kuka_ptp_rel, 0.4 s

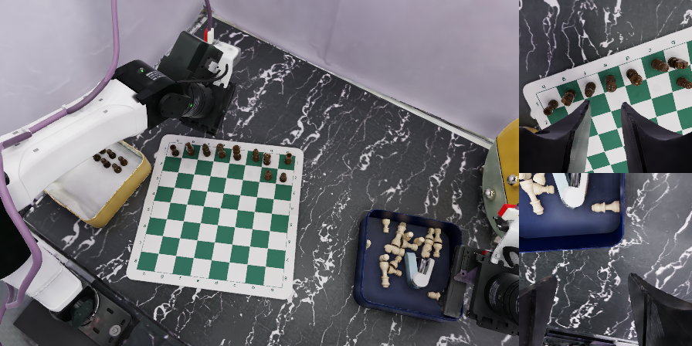R joints 7 100 88 -61 -4 -9, 355 -253 157, 31 10 -95, 31 -95 0, 69. L joints -5 101 81 -38 -6 -10, 418 285 137, 55 6 -83, 13 -99 1, 29. Camera 143 -8 768, 33 22 -92, 54 -84 -1

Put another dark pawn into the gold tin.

R: GRIP(69.9)
L: PTP_REL {A1 -13.54, A2 7.25, A3 3.59, A4 1.58, A5 -6.39, A6 -10.42}
L: GRIP(29.4)
